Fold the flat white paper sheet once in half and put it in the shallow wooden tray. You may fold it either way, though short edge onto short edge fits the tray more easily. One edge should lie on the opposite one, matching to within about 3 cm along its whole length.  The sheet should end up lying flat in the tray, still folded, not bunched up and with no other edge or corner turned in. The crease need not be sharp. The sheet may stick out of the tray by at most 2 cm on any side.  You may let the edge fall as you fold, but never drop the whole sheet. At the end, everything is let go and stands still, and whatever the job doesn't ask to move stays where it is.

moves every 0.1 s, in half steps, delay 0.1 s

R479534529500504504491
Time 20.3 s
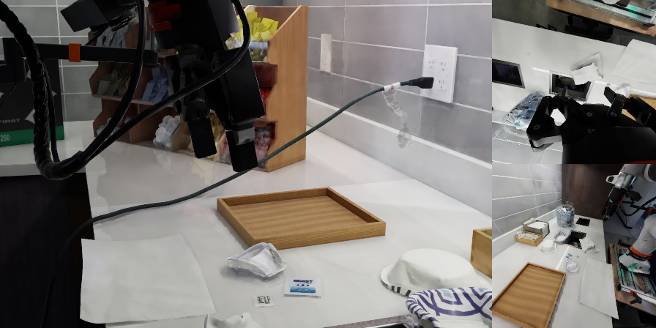C516 R496543380520598499457510590089e365471358

R459568557502510508491
R441598583501514513484
R435612596501516513491
R434614598501518513484
R434614598503520514491
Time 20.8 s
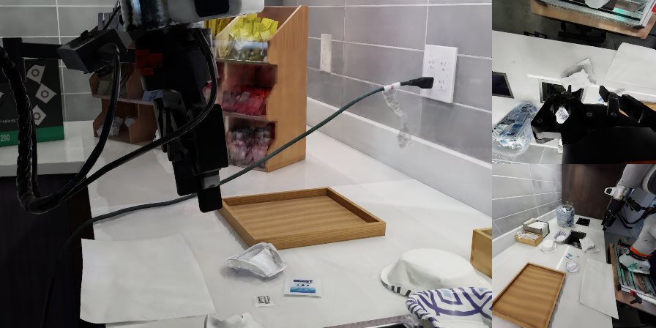C516 R486559393512599498462506592067e367470357

R437616597503520514484
R437616597502520515491
R444608590502518515485
R448600583502516515491
R461578565501514513494
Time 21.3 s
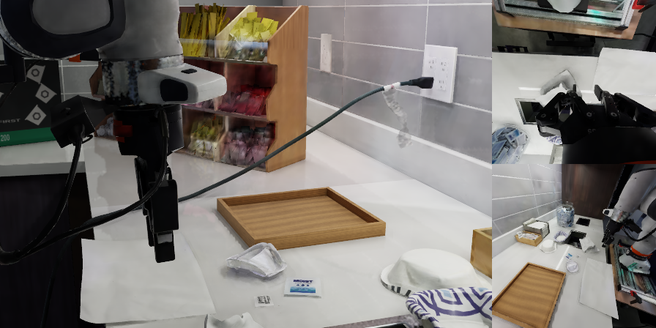C516 R474578409505600500471502596042e374465357

R471562553501512510500
R483538534500508507500
R492522524500506504500
R498512515
R500506514
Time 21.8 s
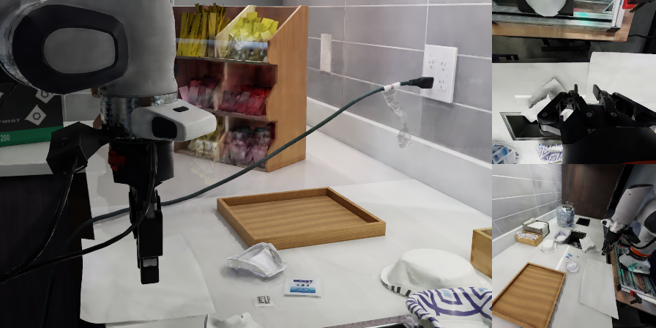C516 R470585414501600499474501597042e382460360

R500502514
R500502514
R500502512
R501502510
R501502506
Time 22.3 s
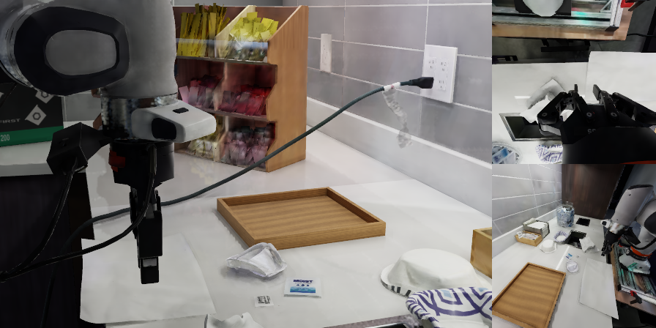C516 R470586415501600500476500597042e383460360

hold
hold
hold
hold
hold
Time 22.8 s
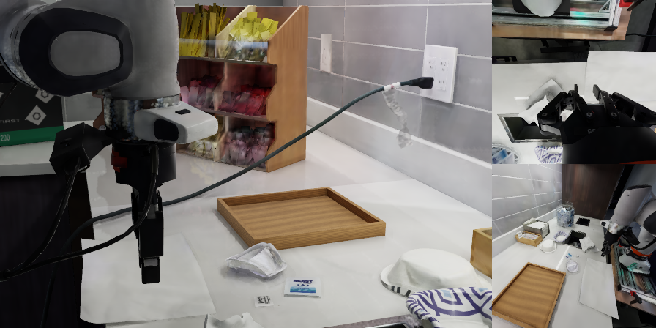C516 R470586416500600500476500597042e386459362

hold
R496528510
R494556520
R490580524
R485594524
R488586516
R489574510
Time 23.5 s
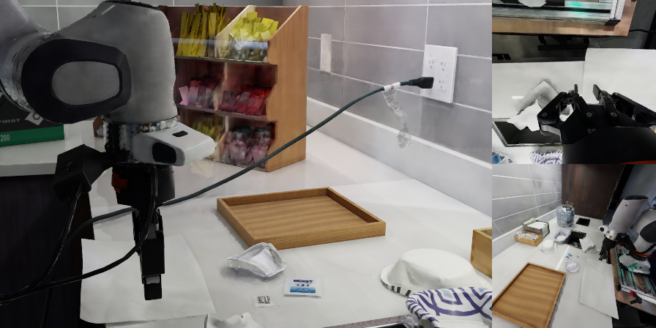C516 R470596420502600500476500597042e395455367

R493552503
R497536501
R500518500501502503460
R503508499500500500460
R503502499500500500462
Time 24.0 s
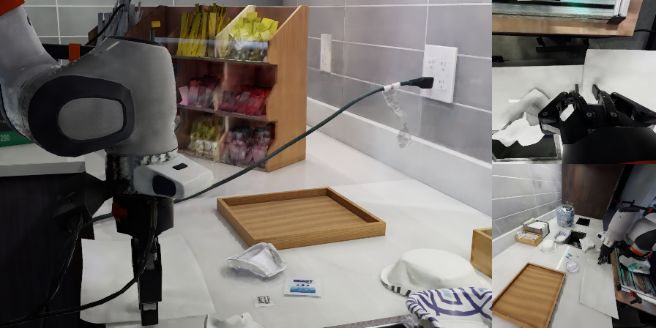C516 R469603421500600500476500597029e405453373

R504500498500500500471
R502500497500500500481
R502500497500500500490
R502500497500500500492
R502500497500500500492
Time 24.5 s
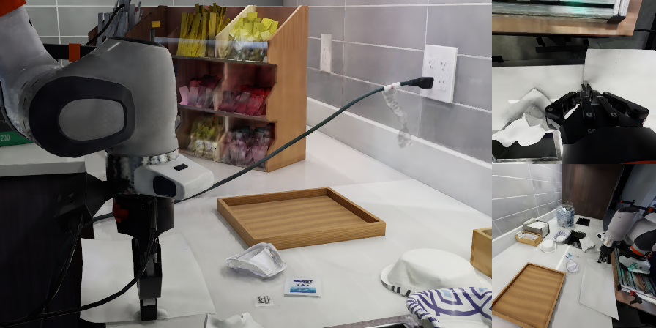C516 R469603421500600500477500597009e405453373

R502500497500500500492
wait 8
R498470506
R496438514
R491396532
R486364545
R481346557
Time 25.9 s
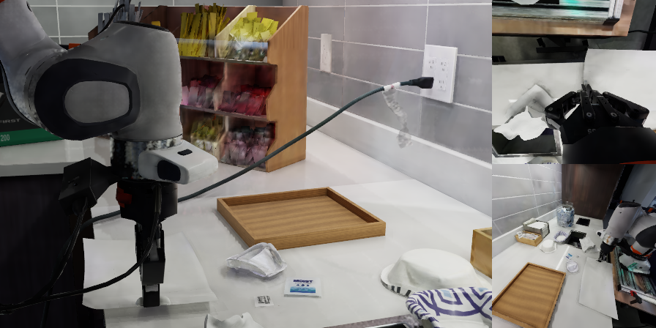C516 R470594424499600500475500597009e398455369

R473342561
R469344561499502497492
R469348561
R469352561498502499492
R472354560
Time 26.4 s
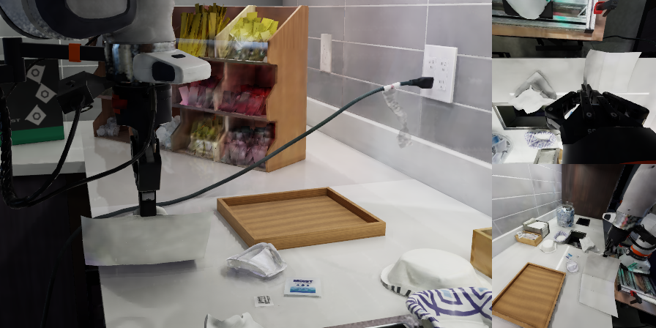C516 R467567436501600502473499596009e383460360

R472356560
R473356558494502501491
R477356559494502501491
R482356559494502501491
R500362564492504502491
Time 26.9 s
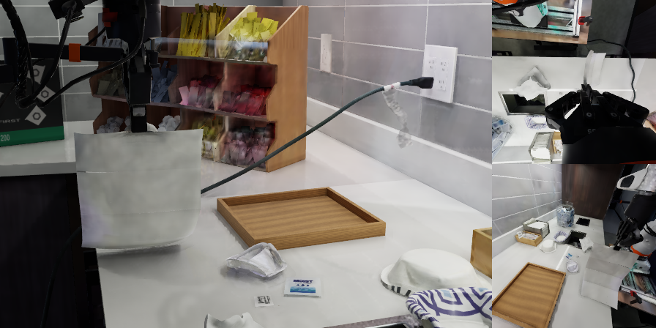C516 R463541449501600504472497596009e382461360

R520368569492504502491
R557392574490504501491
R590414578491502499491
R620448573491502499492
R635474571492504502491
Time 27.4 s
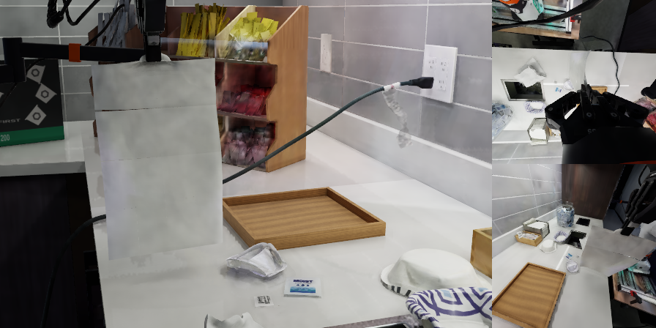C516 R472521462504600504470497595009e392457367

R643490566493502500491
R648498569494502498491
R649500570
R647498571496500495491
R648496572
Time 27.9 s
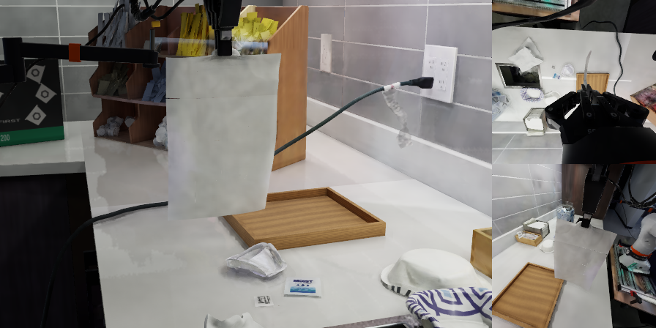C516 R498522472504600503469499595009e416454380

R647496574499500494491
R636494569
R623494563499500494491
R596492551
R572488540
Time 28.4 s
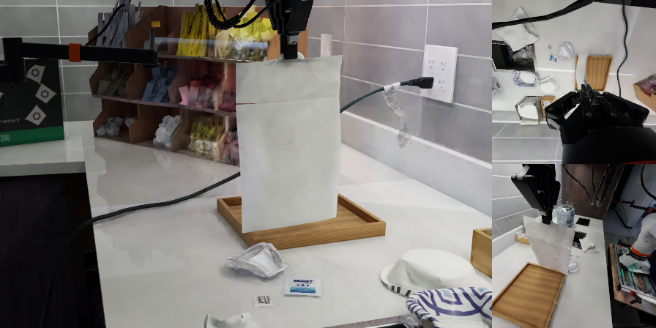C516 R522525483506600504467498594009e437458389

R541484526495502497491
R516480515495502497491
R503480507495504497491
R494480501493504496491
R492482497492504497491
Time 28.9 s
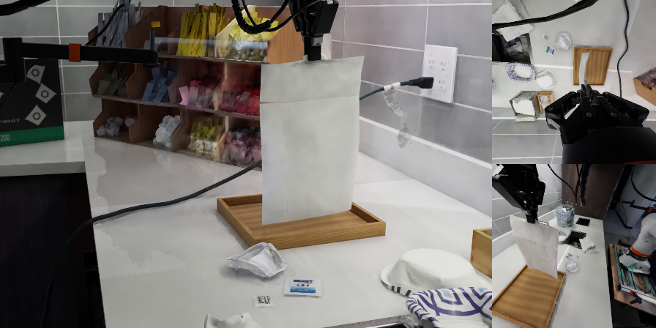C516 R528525486506600506467496594009e444461392

R492484497492504497491
R493486500495504497491
R497492501
hold
hold
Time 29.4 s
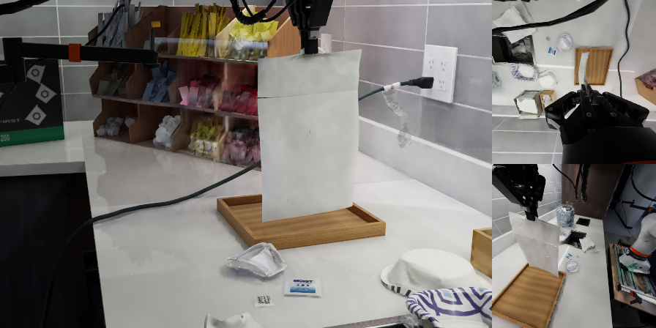C516 R526522486507600503468500595009e444461393

R504502498
hold
hold
hold
hold
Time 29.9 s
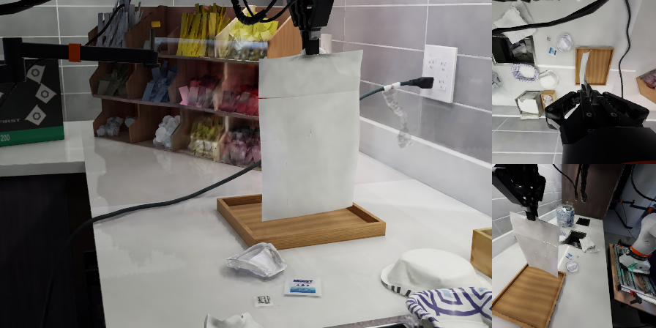C516 R527523486507600502469500595009e444461393

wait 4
R492524521508500503491
R485550543517500506491
R477572566525500509491
R471588576530500512491
R468592581533498511491
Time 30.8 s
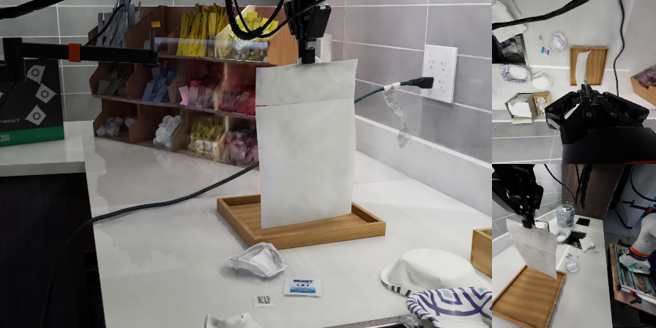C516 R525530494504599511469491595009e445462394

R465590582533498511491
R468586584532496513491
R473584585532496513491
R483582586531496515491
R490584588530498516491
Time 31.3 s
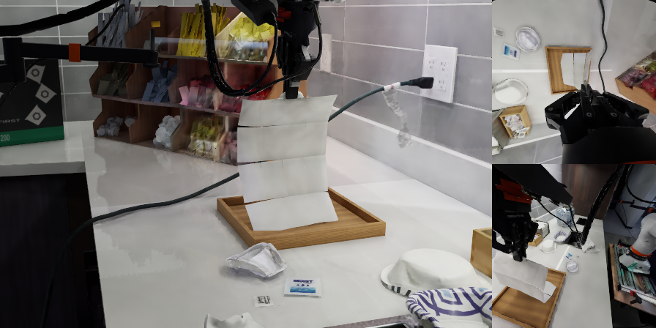C516 R520546510495596529470471591009e450466397

R503598563519498514491
R512608541510498511491
R523612500496498502491
R533608471488498497491
R539604446479498492491
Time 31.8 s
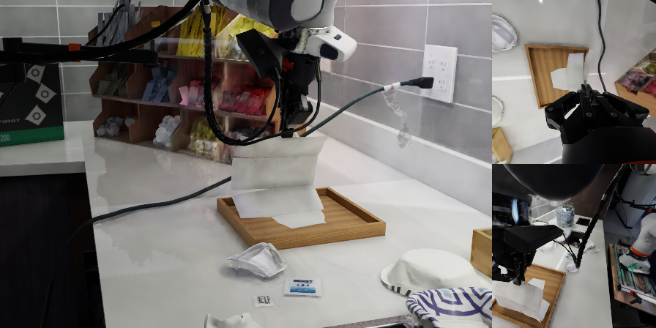C516 R521567514489595530472468590009e458473402

R539600435477500488491
R536598428472500487491
R529598424469502485491
R523594429468502487491
R518590438470502488491
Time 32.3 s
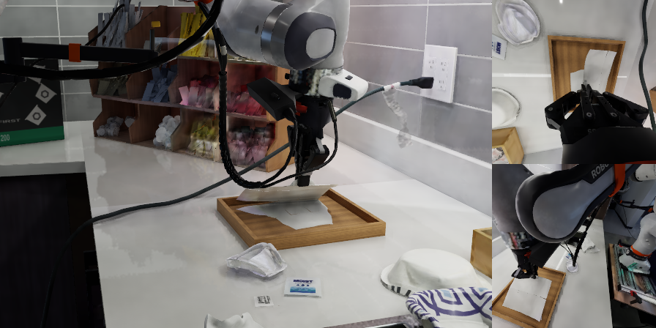C516 R527586502495599512468487594009e462478406

R511576453478504491491
R507564462484504492491
R505544473490504496492
R505530482495502497492
R505514489
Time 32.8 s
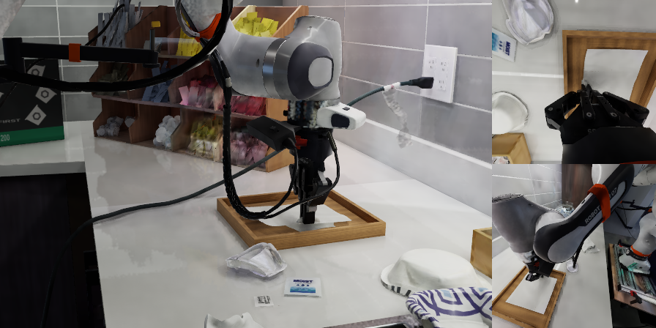C516 R529599495498600500468500595009e464482410

R506504494
R505498496
R505496496
R505496496
R505496496
R504496498
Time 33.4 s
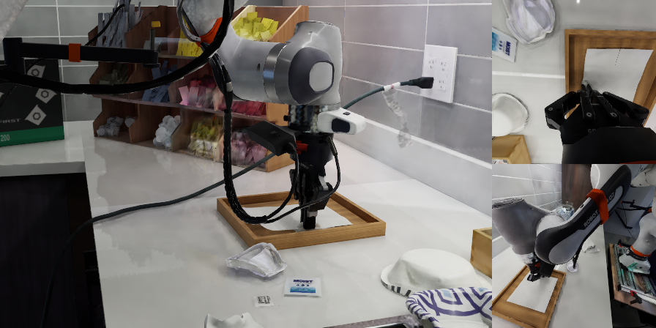C516 R529600495499600499468500595009e464482410

R502498497
R499498497
R498498496
R496498495
R496498495
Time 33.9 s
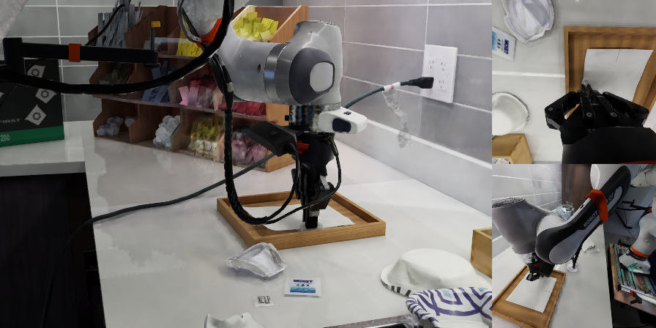C516 R530600495500600500469500595009e464482410

R496498495
R498498496
R499498497
hold
hold
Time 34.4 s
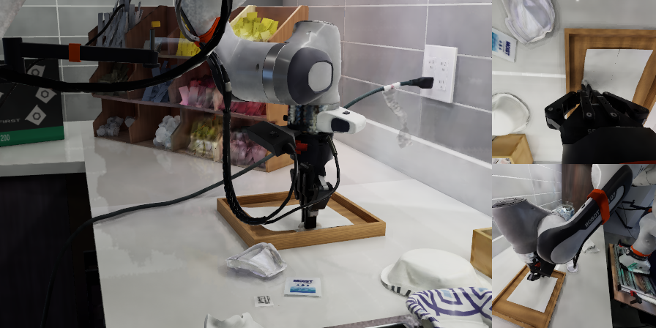C516 R529600495500600500469500595009e463482409

hold
hold
R500500500500500500519
R500500500500500500520
R500500500500500500519
R500500500500500500510
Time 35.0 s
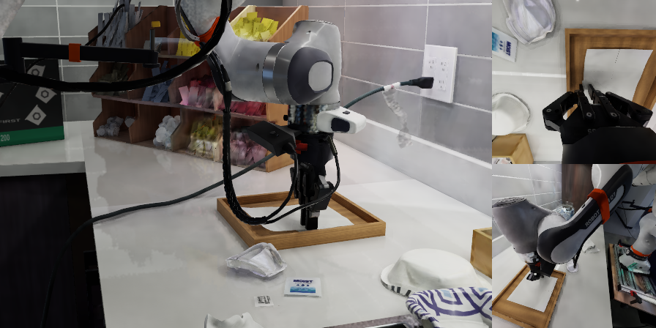C516 R529600494500600500469500595027e463481409

hold
hold
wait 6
R500470500
R500440500
R501408491500500500509
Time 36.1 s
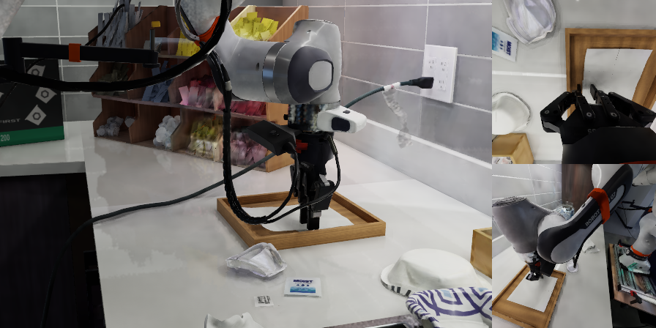C516 R530598495501600500469500595029e462480408

R500388481499500502509
R500376467498500503513
R500374455498500506507
R495412464500498507505
R489450476500496507500
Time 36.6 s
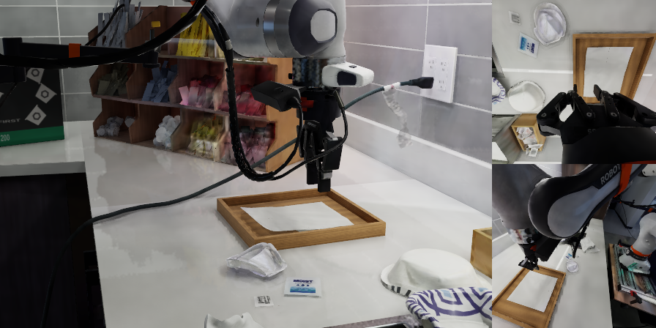C516 R533576490504600500471501596045e458473404

R483486489499494509500
R481504497499494509500
R483508501501494510500
R486504503501494510500
R491502504500496507500
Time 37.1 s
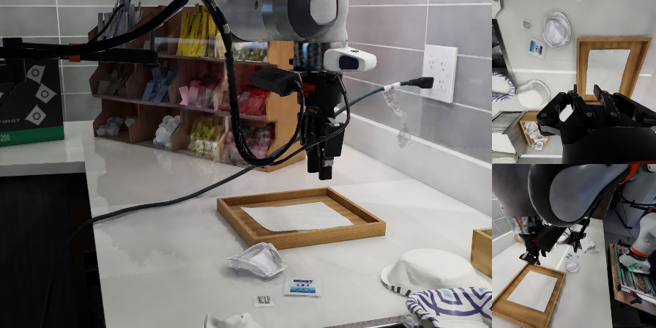C516 R532575488502600500470501595045e456471402

R497500505
R501498506
R504498505
R506498506
R506500506
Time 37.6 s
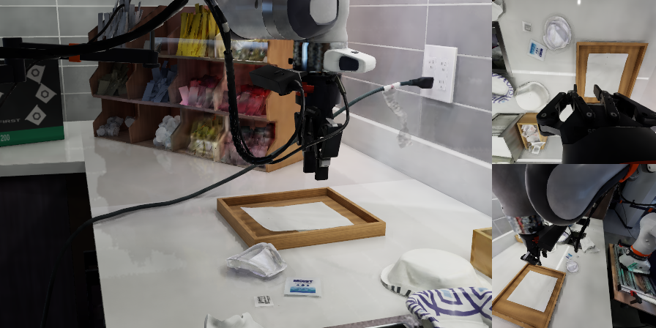C516 R531574488500600500469500595045e456471402

R504502505
R502504504
hold
hold
hold
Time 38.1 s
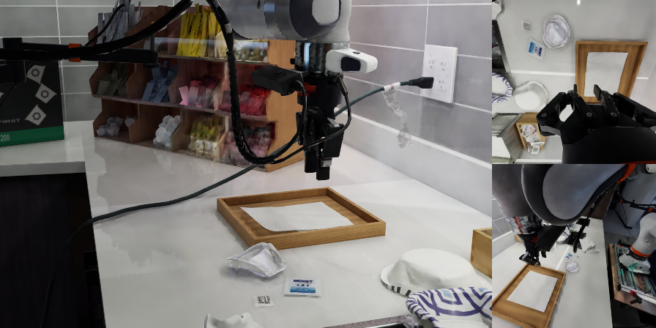C516 R531575489500600500469500595045e456472402

hold
hold
hold
hold
hold
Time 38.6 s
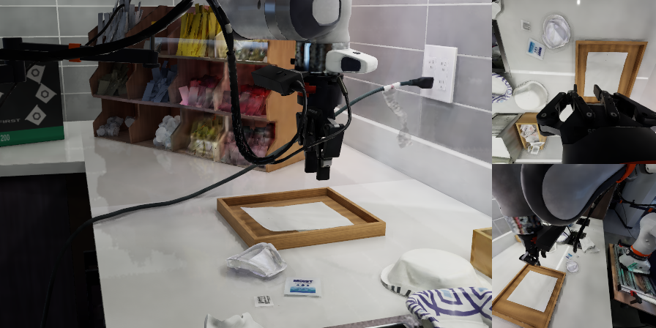C516 R531575489500600500469500595045e457472402

hold
hold
hold
hold
hold
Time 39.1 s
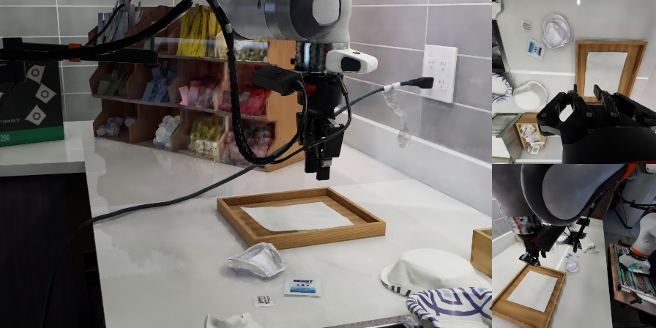C516 R531575489500600500469500595045e457472402

hold
hold
hold
hold
hold
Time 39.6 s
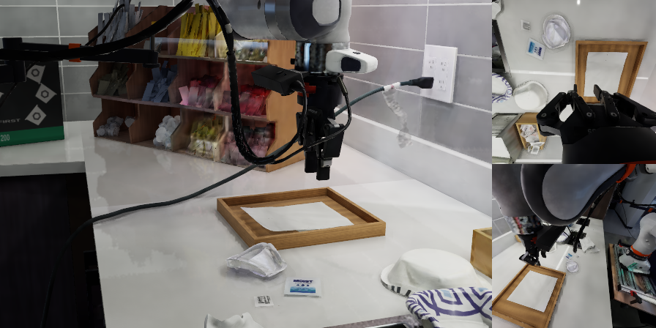C516 R531575489500600500469500595045e457472402

done
